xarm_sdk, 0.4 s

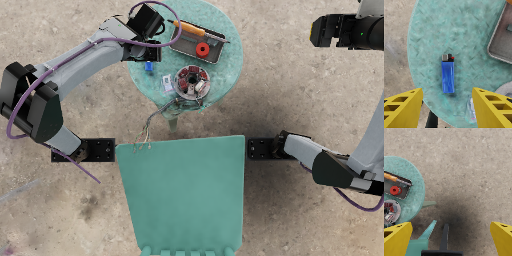R 271 -369 323, 48 1 -88, 2 -100 0, 93. L 314 112 76, 25 -2 -97, -2 -100 1, 59. Camera 12 -22 854, 7 -2 -100, -1 -100 2
right.set_servo_cartesian([270.5, -369.2, 322.7, 180.0, -28.5, 1.0])
right.set_gripper_position(850)
left.set_servo_cartesian([313.6, 112.0, 75.8, 179.3, -14.7, -1.2])
left.set_gripper_position(537)

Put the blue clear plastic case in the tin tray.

left.set_servo_cartesian([312.9, 114.2, 66.8, 180.7, -14.5, -1.1])
left.set_gripper_position(526)
